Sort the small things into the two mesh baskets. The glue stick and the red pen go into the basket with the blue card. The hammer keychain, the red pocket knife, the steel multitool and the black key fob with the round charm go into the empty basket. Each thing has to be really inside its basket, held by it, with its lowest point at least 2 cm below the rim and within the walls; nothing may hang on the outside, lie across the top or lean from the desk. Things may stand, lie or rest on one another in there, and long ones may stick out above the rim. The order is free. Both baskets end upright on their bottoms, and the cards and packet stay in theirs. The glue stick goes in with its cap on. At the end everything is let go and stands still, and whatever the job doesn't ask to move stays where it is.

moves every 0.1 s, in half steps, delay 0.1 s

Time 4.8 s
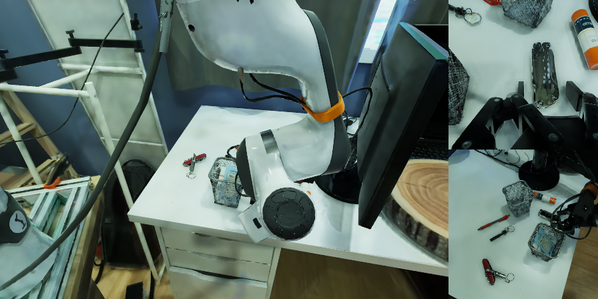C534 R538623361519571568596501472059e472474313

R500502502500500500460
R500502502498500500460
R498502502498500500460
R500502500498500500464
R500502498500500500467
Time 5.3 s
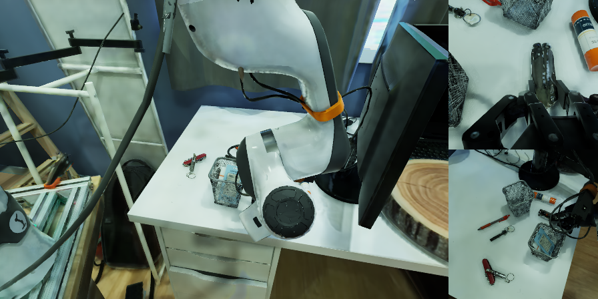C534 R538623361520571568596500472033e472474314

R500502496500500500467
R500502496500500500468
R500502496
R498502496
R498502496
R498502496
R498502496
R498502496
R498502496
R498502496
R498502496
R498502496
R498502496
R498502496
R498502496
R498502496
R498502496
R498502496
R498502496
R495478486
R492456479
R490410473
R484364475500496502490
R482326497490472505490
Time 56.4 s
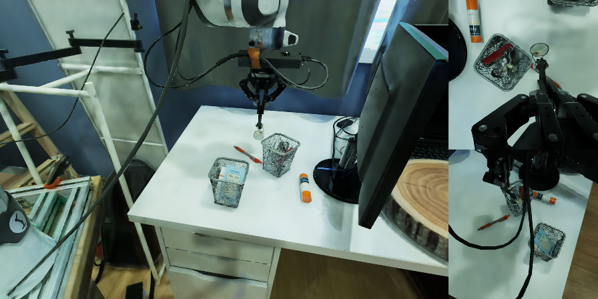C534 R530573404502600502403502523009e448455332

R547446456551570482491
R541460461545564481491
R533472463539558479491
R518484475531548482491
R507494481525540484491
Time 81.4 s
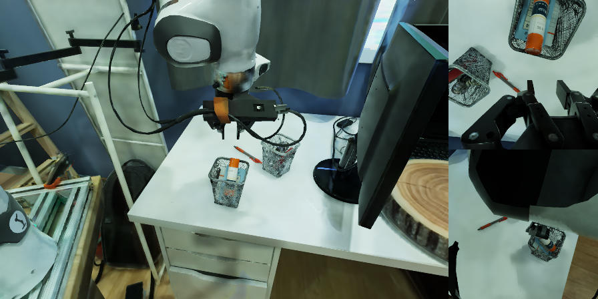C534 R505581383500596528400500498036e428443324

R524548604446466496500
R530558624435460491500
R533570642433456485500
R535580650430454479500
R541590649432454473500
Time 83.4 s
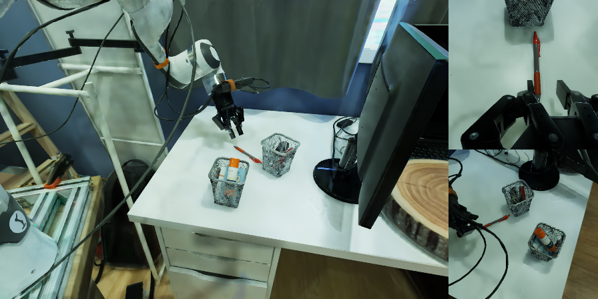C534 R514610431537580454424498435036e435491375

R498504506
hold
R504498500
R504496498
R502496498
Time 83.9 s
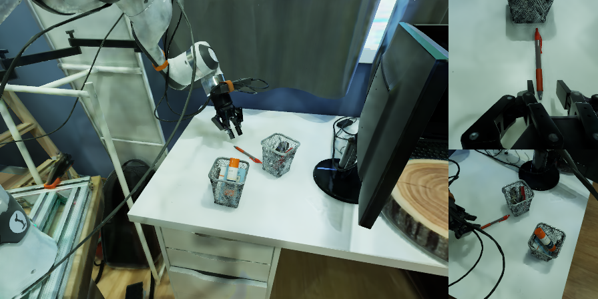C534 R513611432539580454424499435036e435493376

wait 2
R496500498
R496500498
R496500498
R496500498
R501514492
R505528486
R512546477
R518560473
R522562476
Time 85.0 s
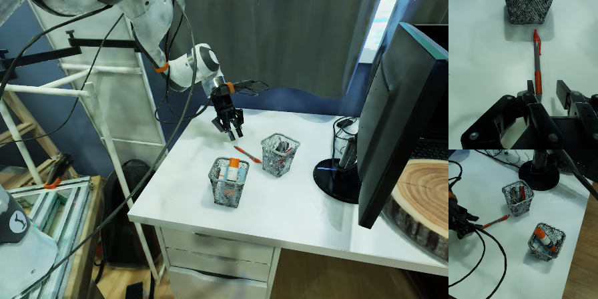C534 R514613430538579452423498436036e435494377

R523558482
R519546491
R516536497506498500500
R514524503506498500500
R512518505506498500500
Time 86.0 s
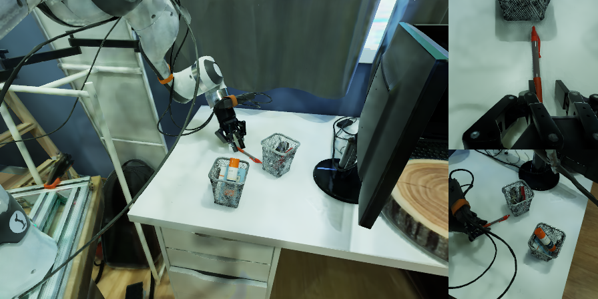C534 R516622426538579451423498437028e438499377

R510510505504498500478
R506508502502498500487
R504508502502500500490
R500506500502500500490
R500506500502500500490
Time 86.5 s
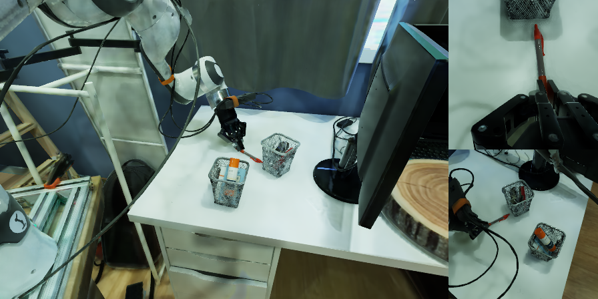C534 R517623426539580453423499436010e438499377

R500506500
R498506500
R498506498
R498506498
R498506498
R498506498
R498506498
R498506498
R498506498
R498506498
R498506498
R498506498
R498506498
R498506498
R496506498
R496506498
R496506498
R490484503
R485464507
R473422514
R461382521
R433346509500502504490
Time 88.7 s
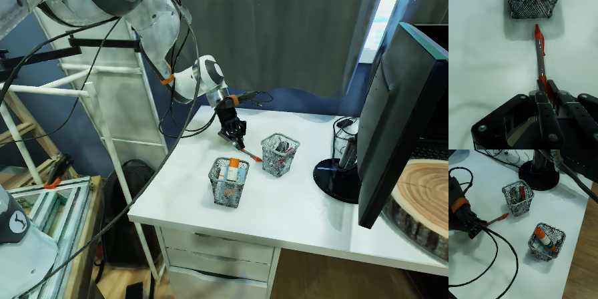C534 R518621429539580455424501435010e437497376

R407326489498504506490
R380324457507516515490
R364330430518528525490
R362338404533540534490
R367342386541546539490
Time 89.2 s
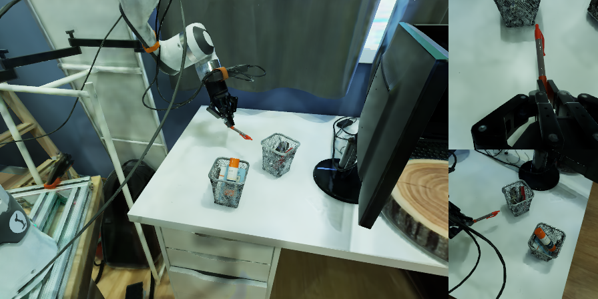C534 R506597431534585460420504441010e432477369

R382346373553550538490
R393350362561550535490
R410358350567552531490
R422366341568552527490
R441378334572550521490
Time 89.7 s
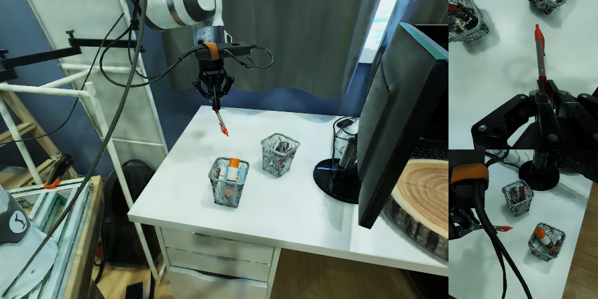C534 R494574414506599486404502472010e426449341

R459388333573548516490
R479406331575546508490
R493420332575546504490
R499448352570542499490
R499470376566536495490
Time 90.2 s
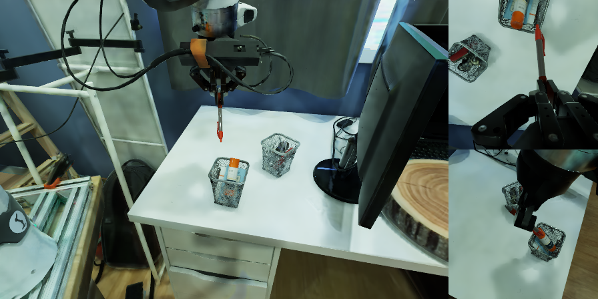C534 R499557384504595530400501509010e413437307

R487498415554526494490
R480520449544518495490
R471524486530508498490
R471522508520500498490
R471510520512494499490
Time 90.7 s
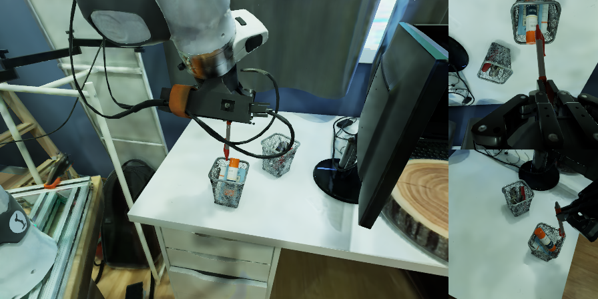C534 R503559366517584552405501530010e408438291

R474498524510492499490
R478494522508490499490
R477492520508490501490
R479492518508492501490
R479492518508492501490
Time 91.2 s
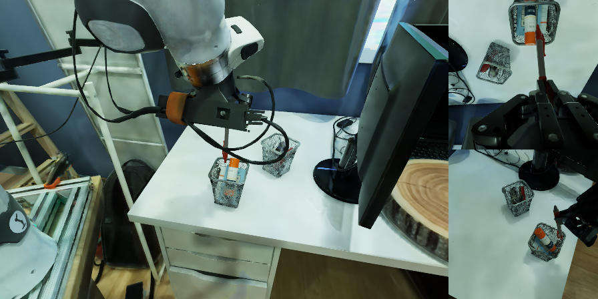C534 R502561367518583553405501531010e410438290

R479492516508492501490
R483492513506494502490
R487492509506496502490
R490494505
R494496502
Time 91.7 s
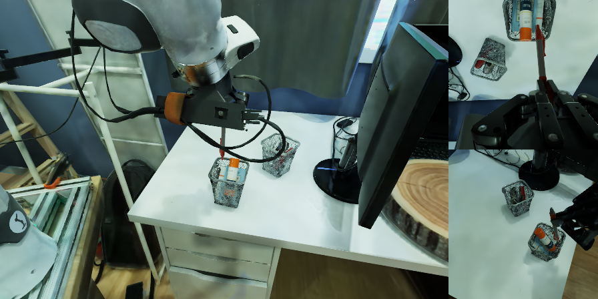C534 R500560369517581556404500528010e410439289

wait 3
R502504498
R502504498
R502504498
R502504498
R502504498
R504504498
R504502498
R502526498
R500548498
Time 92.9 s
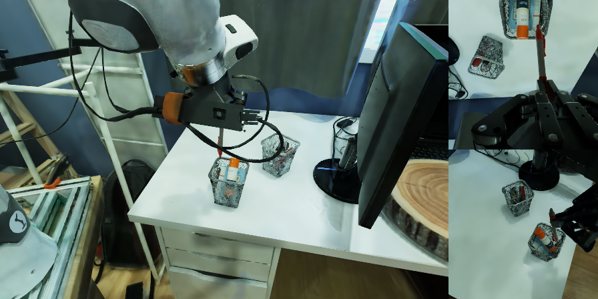C534 R499560369516580557404499527010e410439288

R500580498
R506600496494498498490
R514610495492500497490
R524612494490500495490
R528602498489498493490
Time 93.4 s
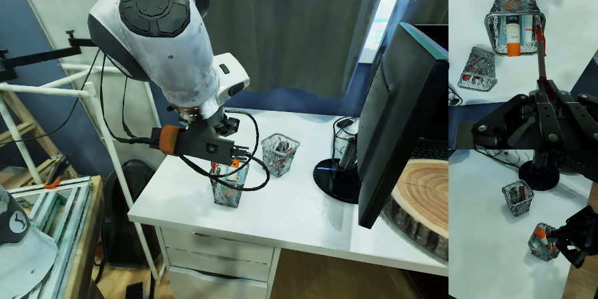C534 R495574369513578561404495527010e419439296

R532594498487498493490
R532578496485498493490
R526566496488498495490
R520548496490498497490
R516534497492498499490
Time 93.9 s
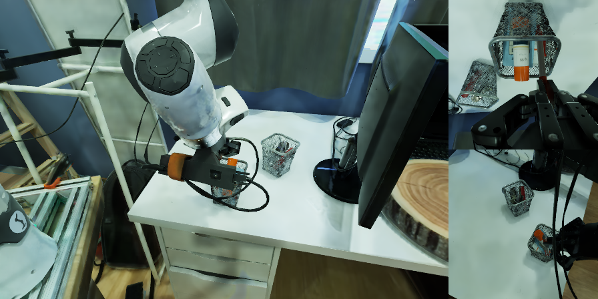C534 R497587369515579559404498527010e423441323

R512520499494500498490
R508512501
R506506502498500500514
R504504502498500500510
R502504502498500500510
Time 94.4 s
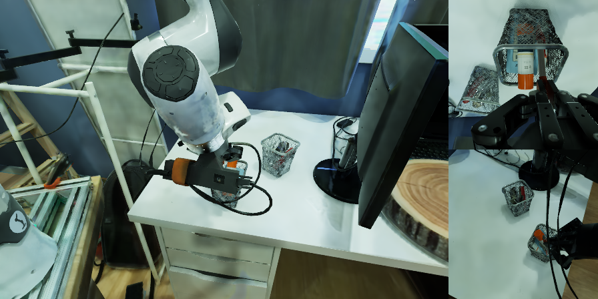C534 R498590369516580557404500527015e423443330

R502504502
R502504500
R502504500
R504502498
R504502498
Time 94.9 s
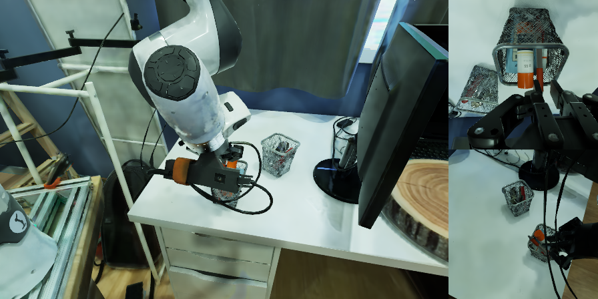C534 R498590369515581557403500526020e423443331

hold
hold
hold
hold
hold
hold
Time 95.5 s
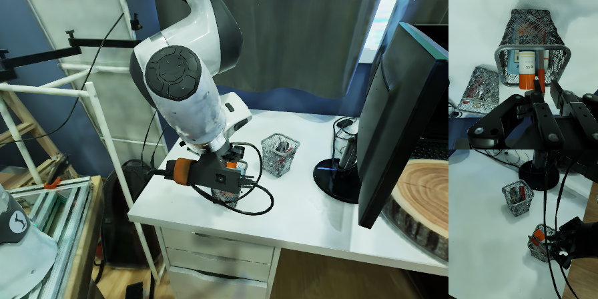C534 R499591369516581557404500527020e423443331

hold
R498478500
R498456500
R494416496
R488380499
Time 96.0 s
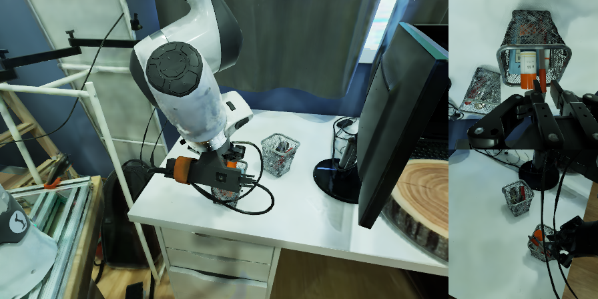C534 R500589368516582555404500527020e423443327

R465362495508498499540
R443360488516498499540
R428378481518498497540
R426398474518498495540
R436426477514498495540
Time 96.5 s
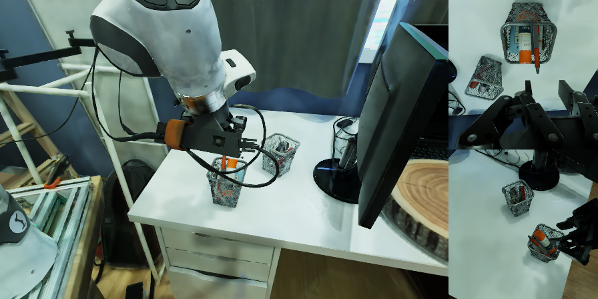C534 R497571365514584553404499527046e416438296

R446452480508498495538
R457476491504498498529
R466490497502496500519
R472500500502496500510
R478502502
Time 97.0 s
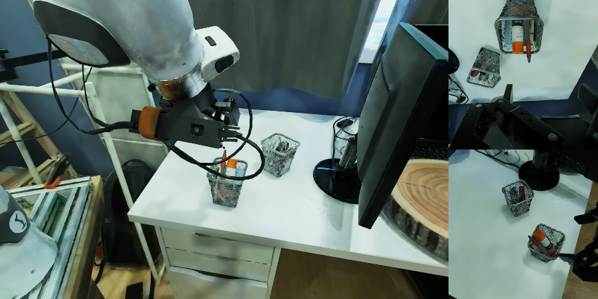C534 R492563362517581556404500529088e404440282

R480502502
R482500501
R484500501
R488498501
R494498500
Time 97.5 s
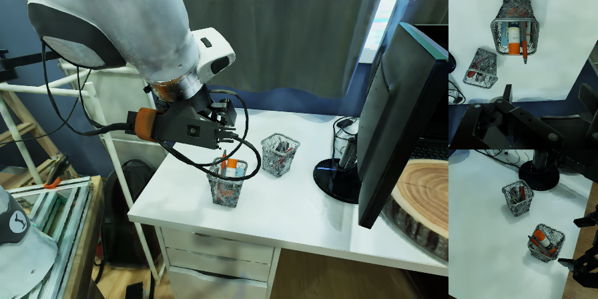C534 R490563362516581556404500527088e403440281

hold
hold
R504502498
R504502500
hold
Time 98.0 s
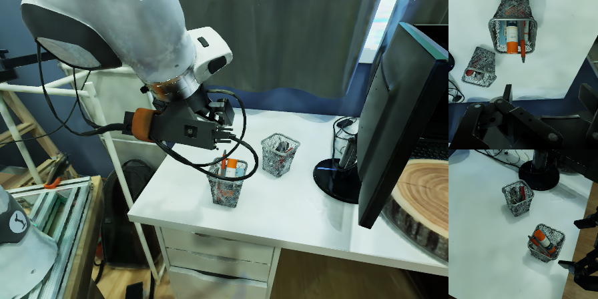C534 R489563362516580557404500527088e402441279

hold
hold
hold
hold
hold
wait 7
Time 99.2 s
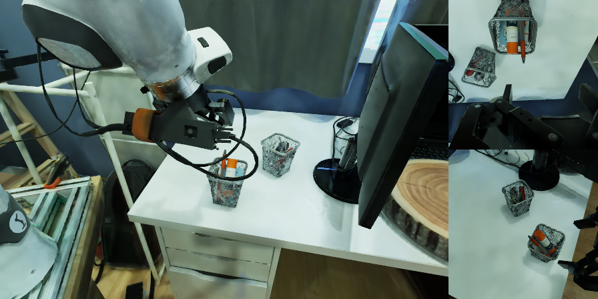C534 R489563362516581557404500527088e402441279

hold
hold
hold
hold
hold
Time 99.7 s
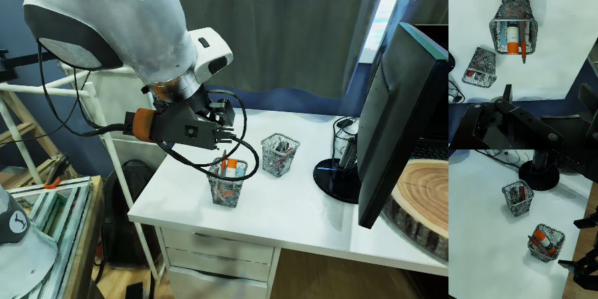C534 R489563362516581557404500527088e403441279

done
